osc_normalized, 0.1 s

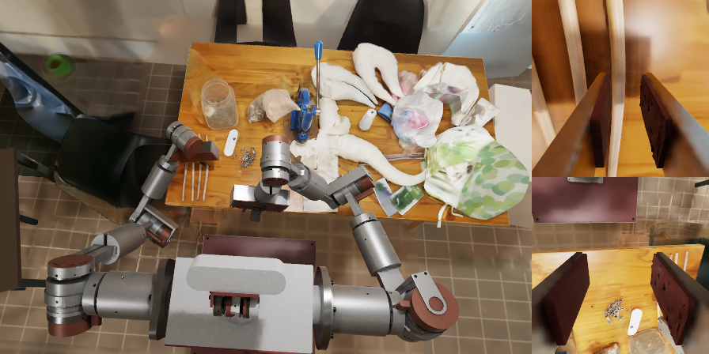R 264 11 282, -3 22 -97, -1 98 22, 39. L 495 219 34, 1 -16 -99, 8 -98 16, 17. Camera 28 -49 1312, 31 2 -95, 6 -100 0

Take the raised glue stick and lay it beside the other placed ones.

[0.000, 0.000, 0.000, 0.000, 0.000, 0.000, 0.05, -0.035, 0.046, 0.113, -0.008, -0.002, -0.002, 0.22]
